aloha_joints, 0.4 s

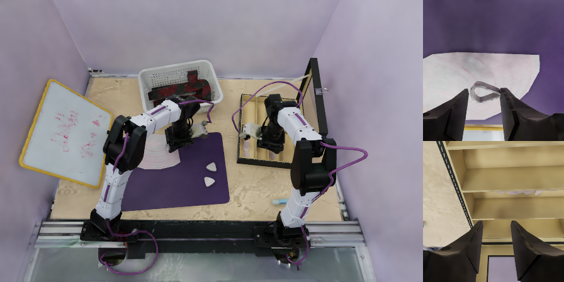R joints 7 105 79 -64 0 -77, 331 -299 88, -1 -1 -100, 99 -10 -1, 34. L joints -32 128 103 -69 -1 37, 339 122 43, -6 5 -100, -94 -34 4, 36. Camera -158 -18 990, 49 -2 -87, 3 -100 4
[-0.557, 2.237, 1.793, -1.198, -0.021, 0.649, 0.41, 0.126, 1.830, 1.382, -1.109, -0.001, -1.346, 0.38]

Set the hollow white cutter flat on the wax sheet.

[-0.417, 2.048, 1.478, -1.006, -0.017, 0.720, 0.33, 0.063, 1.625, 1.414, -1.173, -0.075, -1.086, 0.38]
